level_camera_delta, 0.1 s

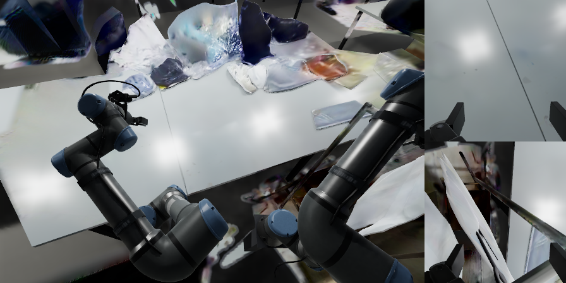R 630 507 390, 4 95 29, -35 -26 90, 88. L -360 656 556, 2 87 49, 100 -1 -1, 88. Camera 1087, 0 82 57, 100 1 0

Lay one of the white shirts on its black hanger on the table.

R536481498488470485500
